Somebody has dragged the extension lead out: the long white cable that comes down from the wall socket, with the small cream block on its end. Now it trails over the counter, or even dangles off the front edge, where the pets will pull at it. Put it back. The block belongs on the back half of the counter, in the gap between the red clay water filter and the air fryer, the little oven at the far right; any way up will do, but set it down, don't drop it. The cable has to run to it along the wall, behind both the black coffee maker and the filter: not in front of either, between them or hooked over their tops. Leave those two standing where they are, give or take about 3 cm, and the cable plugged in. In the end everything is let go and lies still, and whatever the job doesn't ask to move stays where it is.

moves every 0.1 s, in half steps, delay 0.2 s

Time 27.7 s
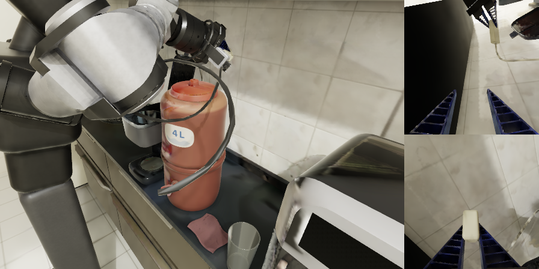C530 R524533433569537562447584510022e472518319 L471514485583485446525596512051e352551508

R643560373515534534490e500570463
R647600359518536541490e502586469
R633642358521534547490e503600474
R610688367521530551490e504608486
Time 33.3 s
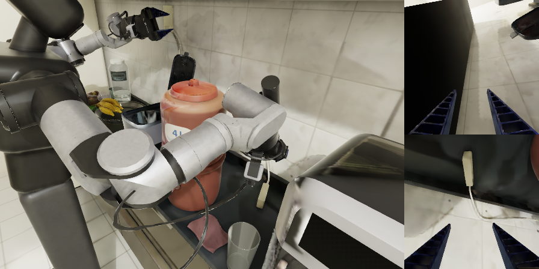C530 R554603389533582547412508547072e476559317 L471514485583485446525596512051e352551508

hold
hold
hold
hold
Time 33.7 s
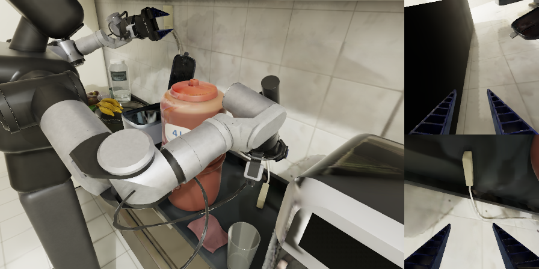C530 R554603389533582547412508547072e476559317 L471514485583485446525596512051e352551508

done
